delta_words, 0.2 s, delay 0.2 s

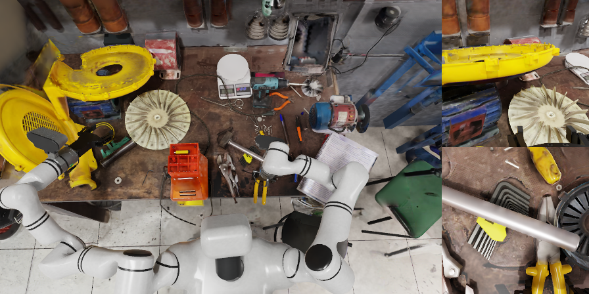R 155 1076 240, 0 100 0, 99 0 -17, 46. L -410 872 366, 30 57 77, 94 -4 -34, 62. Camera 1089, -1 94 33, 100 1 0

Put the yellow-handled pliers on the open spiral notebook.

R left 15 up 7 near 56 tipaway 0 close 46
